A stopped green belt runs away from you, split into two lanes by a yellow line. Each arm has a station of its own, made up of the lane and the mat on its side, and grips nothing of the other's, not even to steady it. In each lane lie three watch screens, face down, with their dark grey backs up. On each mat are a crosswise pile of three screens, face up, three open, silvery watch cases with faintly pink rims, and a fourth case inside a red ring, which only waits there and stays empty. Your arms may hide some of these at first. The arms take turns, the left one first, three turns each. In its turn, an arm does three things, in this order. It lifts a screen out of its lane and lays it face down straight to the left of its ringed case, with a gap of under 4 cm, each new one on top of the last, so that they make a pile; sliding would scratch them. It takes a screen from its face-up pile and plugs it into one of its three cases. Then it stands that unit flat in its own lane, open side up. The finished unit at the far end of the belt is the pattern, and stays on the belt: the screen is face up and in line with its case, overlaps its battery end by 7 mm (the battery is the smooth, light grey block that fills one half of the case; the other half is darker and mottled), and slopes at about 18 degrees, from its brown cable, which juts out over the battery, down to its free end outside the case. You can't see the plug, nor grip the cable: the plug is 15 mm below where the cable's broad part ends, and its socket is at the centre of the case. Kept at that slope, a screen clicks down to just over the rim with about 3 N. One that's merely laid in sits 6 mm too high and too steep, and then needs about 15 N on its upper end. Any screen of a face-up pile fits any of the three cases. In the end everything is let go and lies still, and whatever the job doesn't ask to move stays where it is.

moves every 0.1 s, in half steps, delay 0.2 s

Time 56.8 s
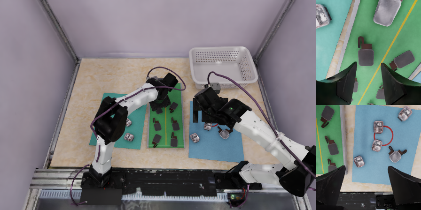C560 R546696348503580560600498497088 L493727379490591539594496535047

hold
hold
hold
hold
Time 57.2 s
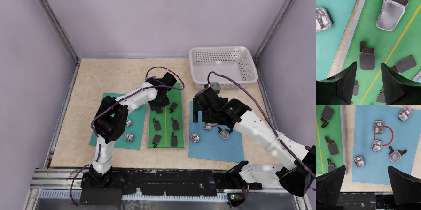C560 R546696348503580560600498497088 L492728380489592539593496536047

L499506497497500503500
L496512499494500505500
L496514499494500505500
L496514499494500505500
L498506499
L498506499497500503500
L498504499
